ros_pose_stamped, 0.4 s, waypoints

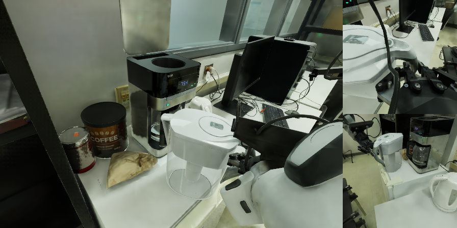R 427 131 314, 27 -82 -51, -95 -32 0, 27. Camera 436 523 645, 46 -70 -55, -81 -59 8
pose: {position: {x: 0.4266, y: 0.1307, z: 0.3138}, orientation: {x: 0.704, y: -0.507, z: 0.403, w: 0.291}}
gripper: {position: 0.0271}

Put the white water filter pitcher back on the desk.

pose: {position: {x: 0.4252, y: 0.1307, z: 0.3477}, orientation: {x: 0.666, y: -0.532, z: 0.428, w: 0.300}}
gripper: {position: 0.0004}
